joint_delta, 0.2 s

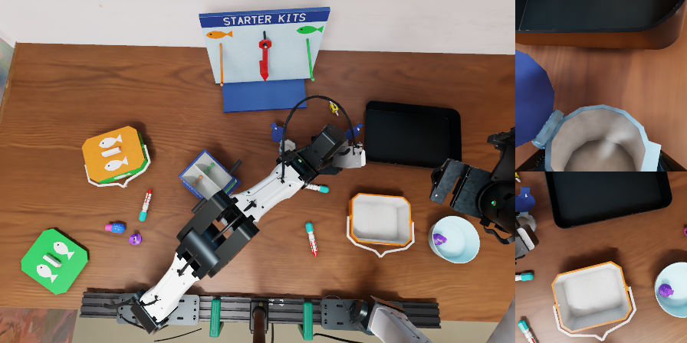R joints -16 81 111 -92 0 0, 261 -334 365, 44 -14 -89, -30 -95 0, 97. L joints -46 138 99 -6 6 42, 424 -204 47, 43 -58 -69, -89 -13 -45, 49. Camera 145 6 874, 25 1 -97, 3 -100 0

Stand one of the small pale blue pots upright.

L508476440596523356458
